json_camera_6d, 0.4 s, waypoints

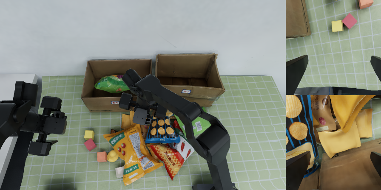R -3 70 844, -7 40 91, -97 -25 4, 86. L -303 117 704, 17 28 94, -13 96 -26, 86. Camera 878, 0 -50 -87
{"right": {"position": [-0.003, 0.070, 0.844], "rotation": [-0.241, 0.882, -0.406, -0.968, -0.248, 0.036], "gripper": 0.086}, "left": {"position": [-0.303, 0.117, 0.704], "rotation": [0.976, 0.075, -0.202, -0.128, 0.956, -0.264], "gripper": 0.086}}

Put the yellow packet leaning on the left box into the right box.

{"right": {"position": [-0.011, 0.080, 0.876], "rotation": [0.029, 0.903, -0.428, -0.998, 0.006, -0.055], "gripper": 0.086}, "left": {"position": [-0.303, 0.118, 0.704], "rotation": [0.977, 0.075, -0.202, -0.128, 0.956, -0.264], "gripper": 0.086}}
